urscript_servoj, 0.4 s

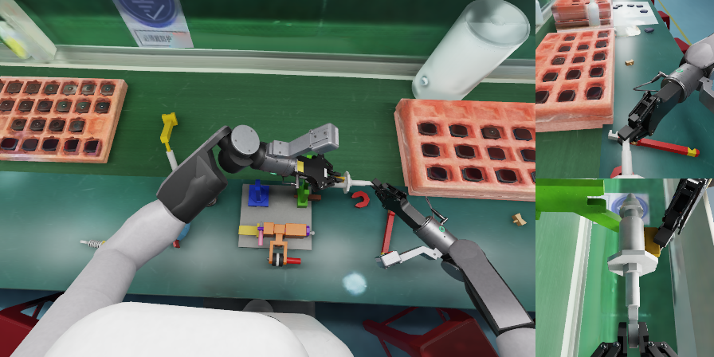R joints -34 63 -2 -89 -59 -35 -46, 371 -293 172, 71 70 0, 0 -1 100, 10. L joints -35 10 48 -93 -8 40 -53, 372 -188 205, -1 -85 -52, -100 0 1, 7. Camera 142 -32 841, 33 1 -94, 4 -100 0
servoj([-0.5974, 1.0916, -0.0265, -1.5528, -1.0211, -0.6028, -0.8030]) # right
rq_move(220) # right
servoj([-0.6049, 0.1797, 0.8389, -1.6234, -0.1442, 0.7057, -0.9247]) # left
rq_move(229) # left

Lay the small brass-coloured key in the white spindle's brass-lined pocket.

servoj([-0.5974, 1.0916, -0.0269, -1.5535, -1.0208, -0.6020, -0.8039]) # right
rq_move(255) # right
servoj([-0.6067, 0.1786, 0.8404, -1.6195, -0.1433, 0.7108, -0.9250]) # left
rq_move(255) # left
